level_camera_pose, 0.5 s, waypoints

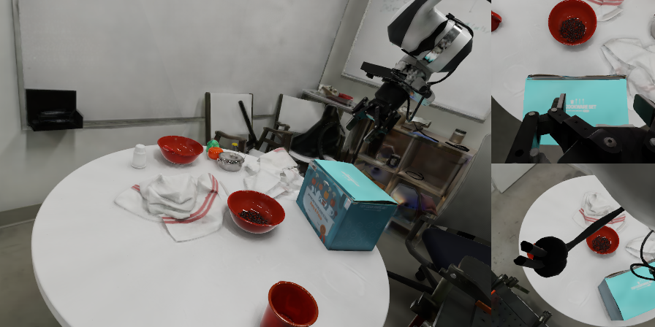R 365 197 775, -41 91 -11, -25 1 97, 84. Camera 485, 10 41 90, 97 -24 0
R591549444459591489475501597084

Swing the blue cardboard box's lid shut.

done
